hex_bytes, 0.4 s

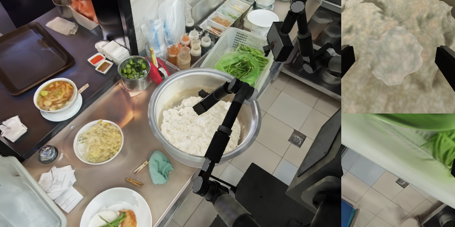R 454 877 835, -3 100 1, -6 -1 100, 82. L 133 953 639, -27 91 32, 75 -1 67, 60. Camera 1043, 0 85 53, 100 0 0

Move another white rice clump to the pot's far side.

80080080080080080000A7EE7FF8757F081F80B63E
